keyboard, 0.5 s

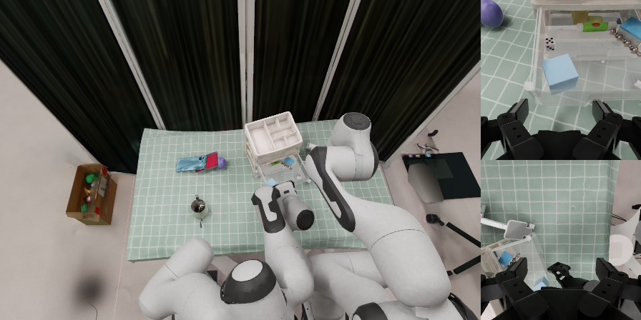R 291 922 457, 0 100 2, 3 2 -100, 85. L 127 1150 480, -21 76 61, 95 0 32, 80. Camera 1233, -2 87 49, 100 2 0

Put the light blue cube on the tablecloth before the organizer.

L> a13 r51 s24 k13 l5
